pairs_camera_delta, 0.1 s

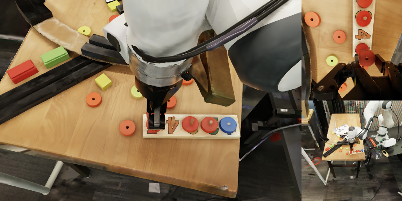R 10 23 503, -1 46 89, -2 89 -46, 35. Camera 544, 0 -46 -89

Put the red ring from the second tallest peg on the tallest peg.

position x=-3 y=+3 z=+5 rotation rx=+0.1 ry=+0.0 rz=+0.0 grip=-15
